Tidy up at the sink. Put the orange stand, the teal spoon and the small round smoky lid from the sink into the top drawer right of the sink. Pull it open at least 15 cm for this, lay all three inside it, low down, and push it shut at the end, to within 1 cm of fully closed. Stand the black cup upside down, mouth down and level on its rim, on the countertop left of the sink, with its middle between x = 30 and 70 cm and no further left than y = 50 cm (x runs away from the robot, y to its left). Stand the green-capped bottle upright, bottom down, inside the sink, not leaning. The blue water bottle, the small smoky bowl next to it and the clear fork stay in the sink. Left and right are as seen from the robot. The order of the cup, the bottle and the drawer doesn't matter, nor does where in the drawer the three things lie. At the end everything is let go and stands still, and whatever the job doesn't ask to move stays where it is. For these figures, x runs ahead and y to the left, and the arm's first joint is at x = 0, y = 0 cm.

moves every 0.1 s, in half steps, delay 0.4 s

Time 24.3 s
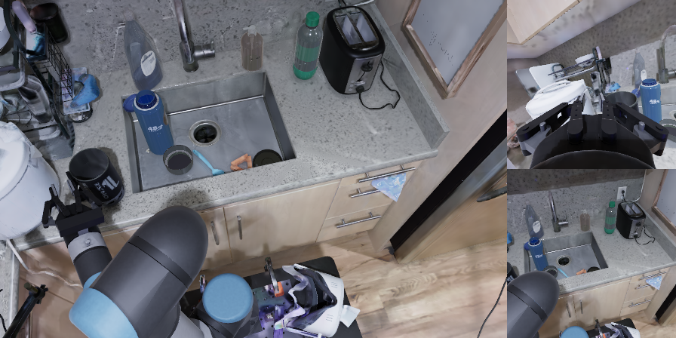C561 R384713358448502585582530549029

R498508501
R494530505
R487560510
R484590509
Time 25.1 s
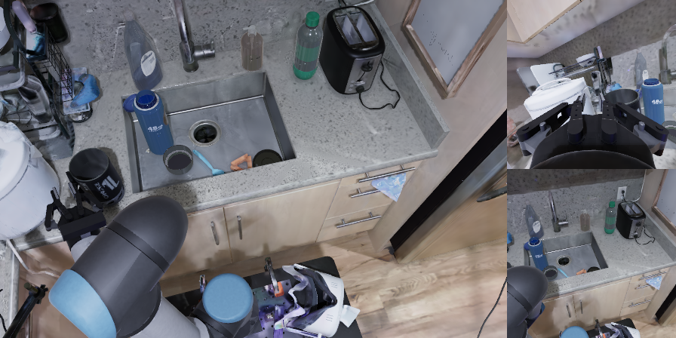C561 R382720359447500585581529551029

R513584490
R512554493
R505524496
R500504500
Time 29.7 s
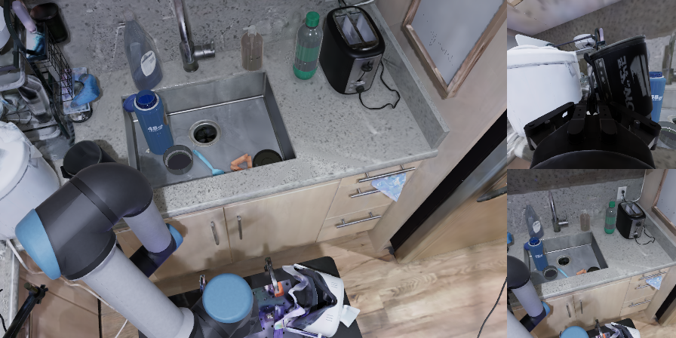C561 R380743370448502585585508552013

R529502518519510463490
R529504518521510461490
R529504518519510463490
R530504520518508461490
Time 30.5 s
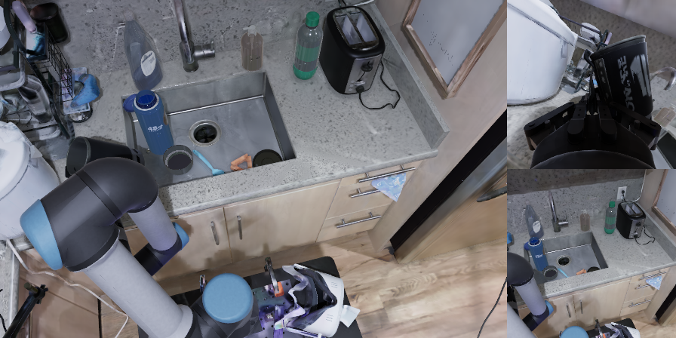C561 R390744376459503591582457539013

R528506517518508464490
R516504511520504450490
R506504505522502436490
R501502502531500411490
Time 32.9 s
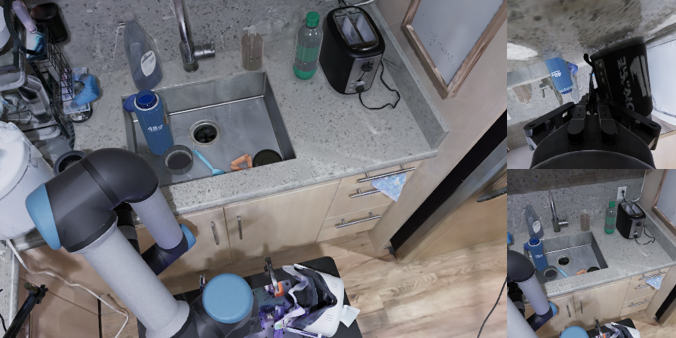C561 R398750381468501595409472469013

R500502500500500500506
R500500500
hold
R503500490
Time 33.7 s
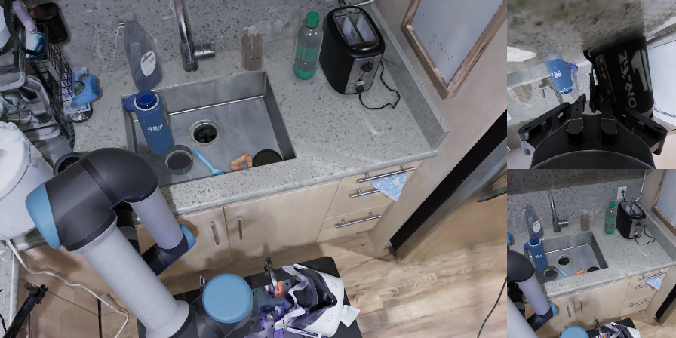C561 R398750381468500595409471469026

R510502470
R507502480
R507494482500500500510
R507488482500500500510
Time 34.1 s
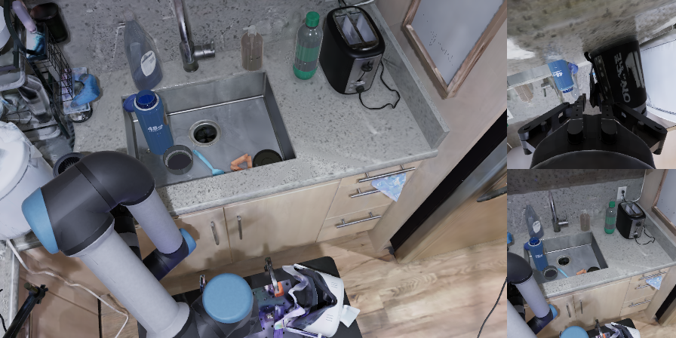C561 R400750377468500595409471469026

R505476484500500500526
R503472490499500498517
R502466496499500498533
R502468496500500500520
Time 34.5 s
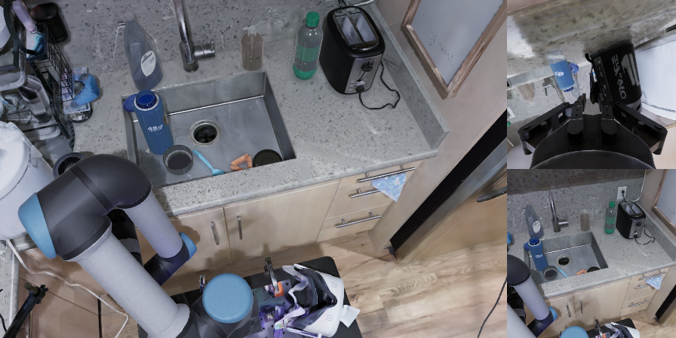C561 R401749373468500595409471469031

R504468495500500500533
R504468495500500500520
R502478496500500500516
R500490497
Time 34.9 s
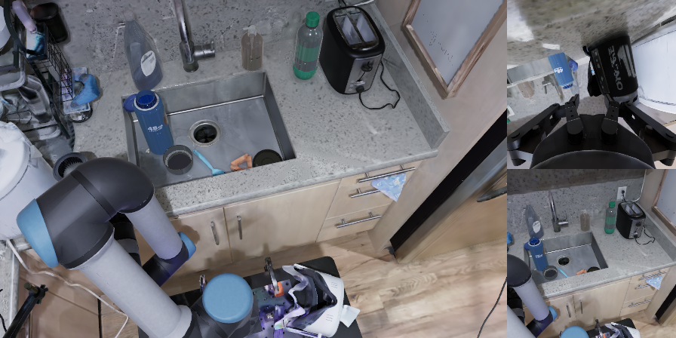C561 R402744371468500595409472469059

hold
hold
hold
R504498505
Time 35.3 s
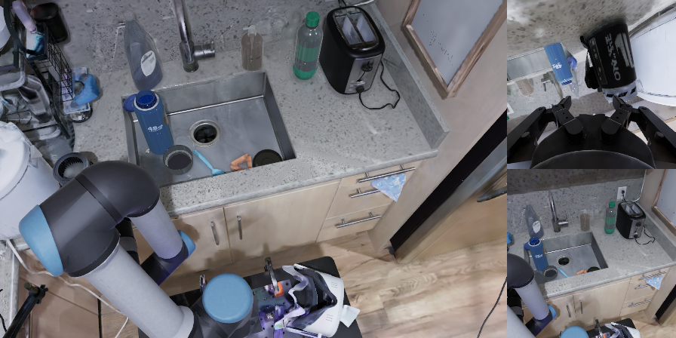C561 R402740371468500595409471469085

R509492521496504505500
R517486542491508512500
R530478565486510518500
R545472582483514523500
R563468596482516529500
R579464601479520536500
R599464603476522541500
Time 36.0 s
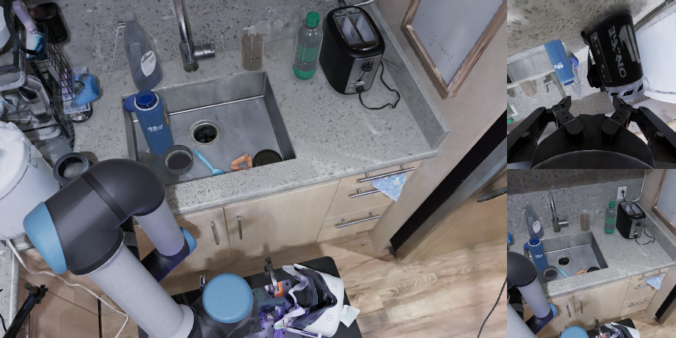C561 R403739374470502595409468472085

R614464597475526547500
R629466587476530551500
R640470572477532555500
R645472555476534558500
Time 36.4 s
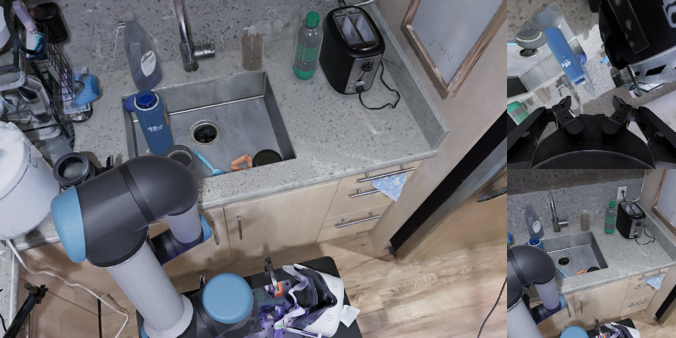C561 R416733392480510597416447488085

R645476538480534560500
R640478522483536561500
R632484508488536560500
R619486498490534556500
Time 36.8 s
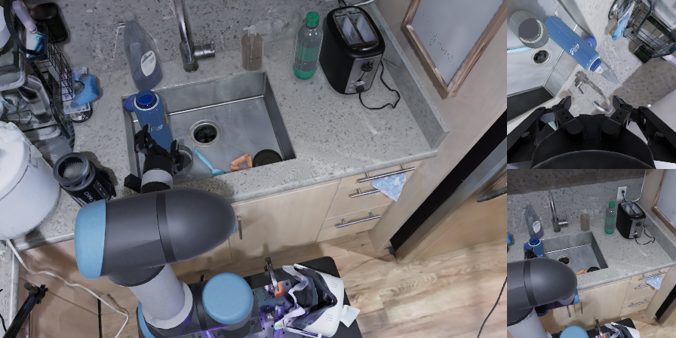C561 R439727408494521598438423513085

R601490491493532550500
R585492486494528545500
R566496485496524538500
R550496487499518528500
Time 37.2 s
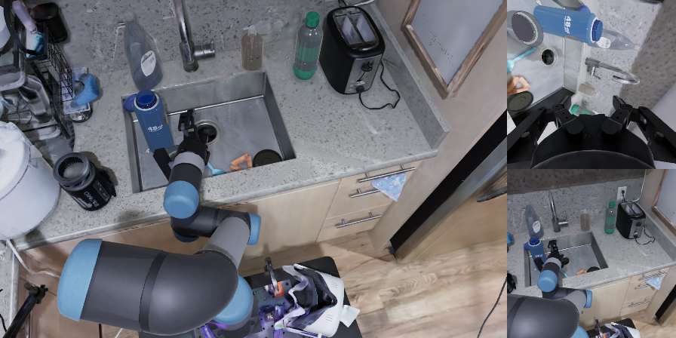C561 R465723412505531595476408531085

R530498493501510517500
R512500496500504507500
hold
hold
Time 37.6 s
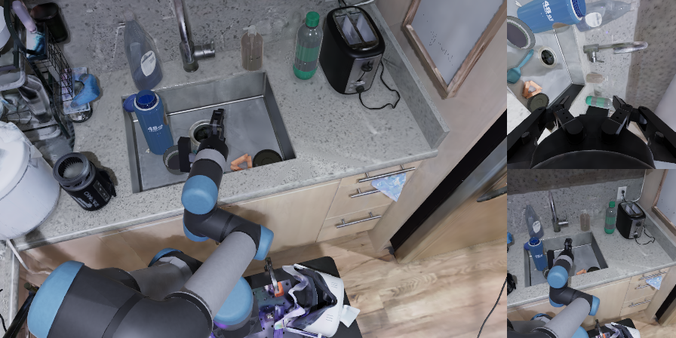C561 R479722409512537592507407536085

hold
hold
R506504505498502504500
R524512515494506512500
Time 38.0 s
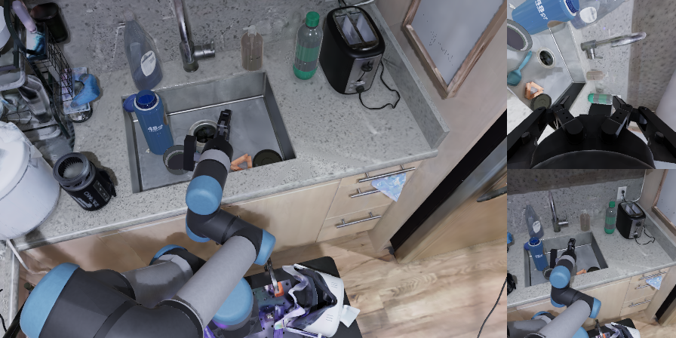C561 R482721409513537592513407535085

R553524530489514526500
R583536543483522541500
R612546551481530555500
R636556550478538567500
R660566544478548577500
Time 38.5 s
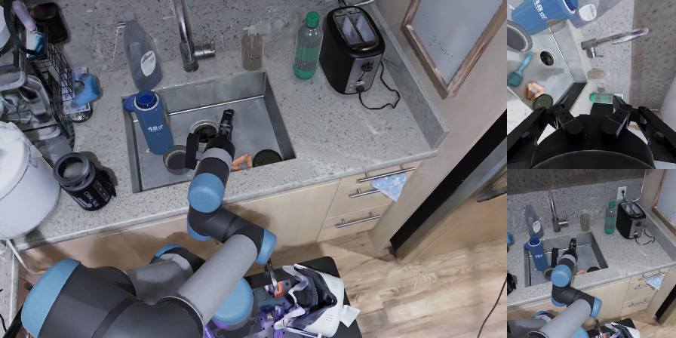C561 R483722410514539591516408536085

R677572534477556585500
R692576517479564591500
R702578497481570597500
R706578476484576601500
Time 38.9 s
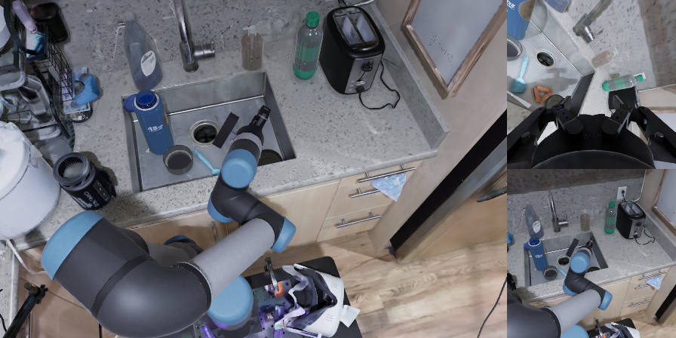C561 R505732419514556582556428540085

R705576459486580601500
R699574441491580600500
R690570426494580598500
R677564413496578594500
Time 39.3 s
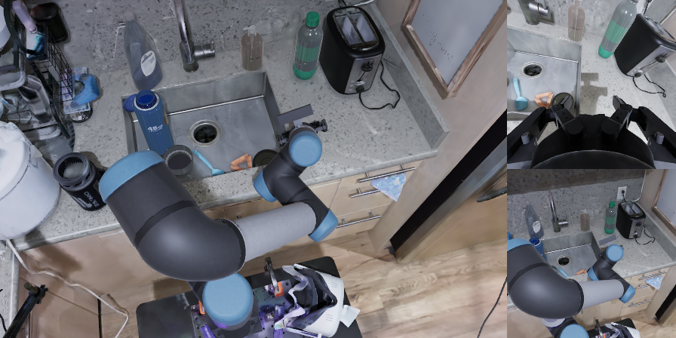C561 R535745421508571570594471519085

R659554409498574587500
R638548407499568578500
R617540413501560567500
R595532423502548556500
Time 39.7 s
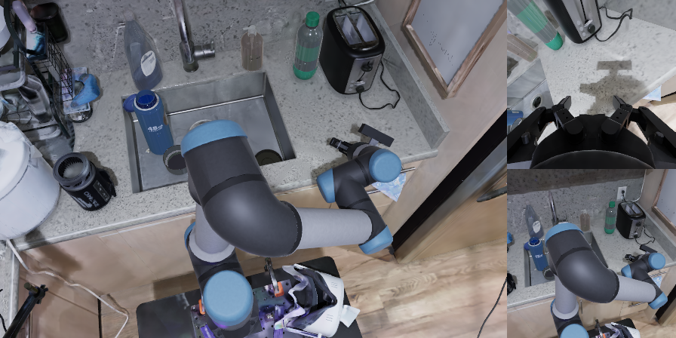C561 R575760409492576564584540464085

R571524441502536542500
R543514464502522526500
R521506484500510510500
R506502495
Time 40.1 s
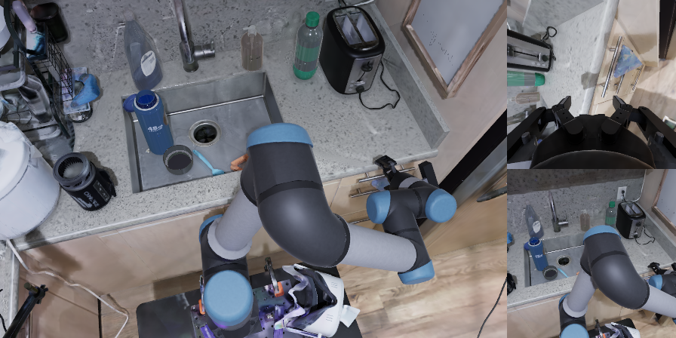C561 R598768395484571569540568439085

hold
hold
hold
R508534514504500502500
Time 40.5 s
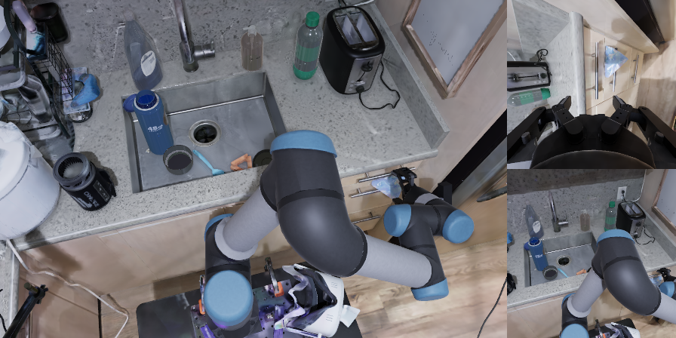C561 R607771387482567572516574435085

R514608542514500505500
R507674565522500506500
R495662559521500504500
R490588533511500502500
R496524511
hold
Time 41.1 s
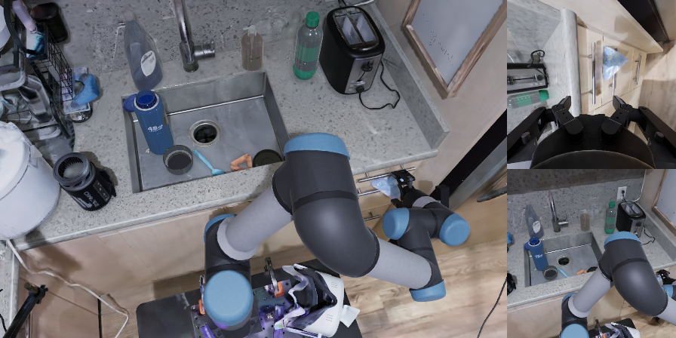C561 R608782391482563575514578439085

hold
hold
R496508511
R495514519
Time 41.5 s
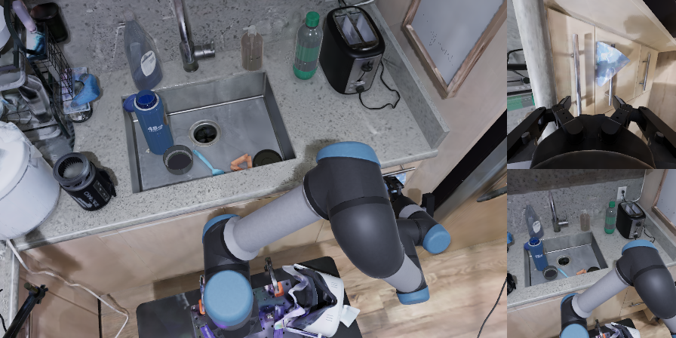C561 R608798397481557580514582444085

R492518526
R494518525
R494518525
R495518524
R497514522
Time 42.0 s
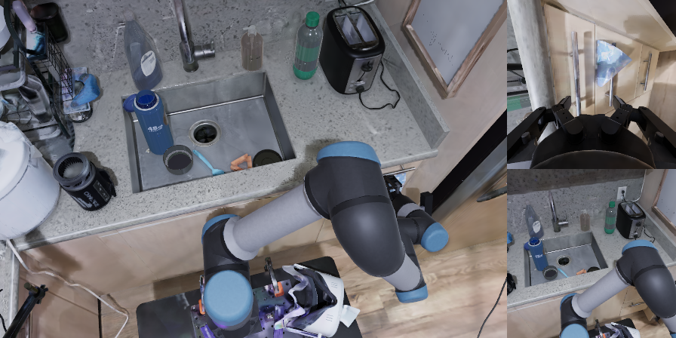C561 R607799399481558580514582444085

R497512520
R498510517
R498510514
R500506507
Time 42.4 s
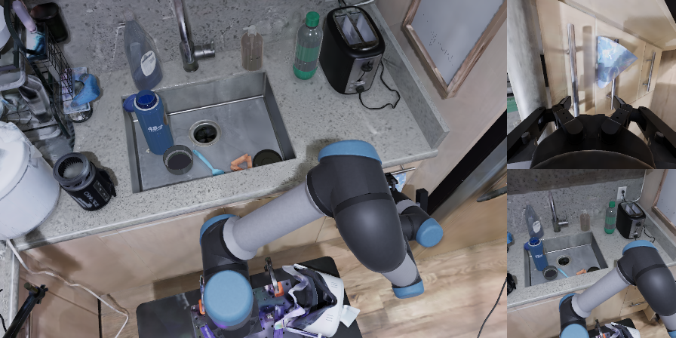C561 R606802403481558580513582444085

R501502504
R502500496
R506500491
R507500482
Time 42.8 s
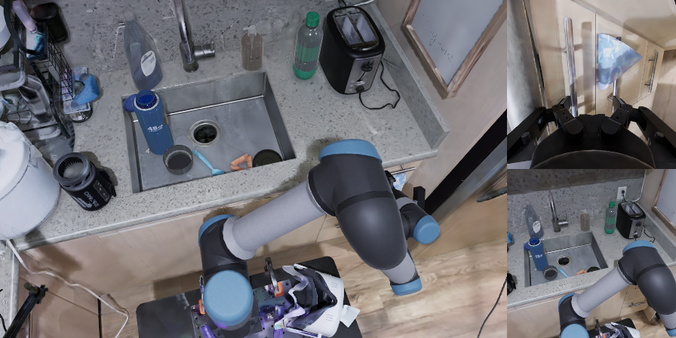C561 R605804405481558580513582444085

R507498480
R509498473
R510498470
R510498467
